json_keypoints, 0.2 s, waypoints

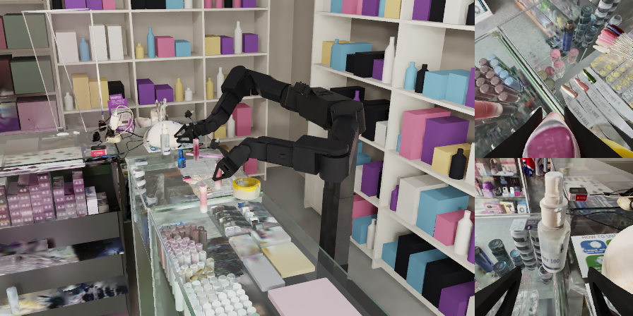R 532 -386 72, 95 -8 -31, -8 -100 0, 73. L 517 172 90, 55 -41 -73, -61 -79 -1, 23. Camera 987 1688 742, -32 -88 -34, -94 34 0
{"right": {"points": [418.7, -376.7, 109.8, 536.0, -340.0, 71.9, 528.4, -432.3, 72.2]}, "left": {"points": [451.7, 221.2, 177.9, 504.1, 155.1, 89.8, 530.5, 189.6, 90.4]}}

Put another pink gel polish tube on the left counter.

{"right": {"points": [418.7, -376.6, 109.6, 536.0, -340.1, 71.7, 528.4, -432.1, 72.2]}, "left": {"points": [461.2, 277.0, 161.6, 521.8, 223.2, 72.6, 533.2, 239.6, 72.6]}}
